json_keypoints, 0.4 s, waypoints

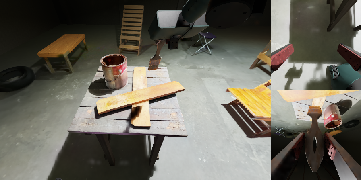R 801 -110 393, 72 17 -67, -22 98 1, 35. L 467 410 -307, 44 1 -90, -2 -100 -2, 86. Base. Camera 346 -2 553, 74 -1 -67, 0 -100 0
{"right": {"points": [714.2, -130.4, 473.1, 807.2, -136.6, 392.7, 795.2, -83.2, 393.4]}, "left": {"points": [414.8, 408.8, -199.2, 466.3, 356.6, -308.0, 468.4, 462.6, -306.1]}, "base": [0.0, 0.0, 0.000]}

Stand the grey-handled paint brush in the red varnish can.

{"right": {"points": [714.2, -130.4, 472.9, 803.3, -119.6, 392.7, 798.9, -100.1, 393.0]}, "left": {"points": [414.7, 408.8, -199.3, 466.2, 356.6, -308.1, 468.3, 462.5, -306.3]}, "base": [16.0, -11.1, 0.035]}
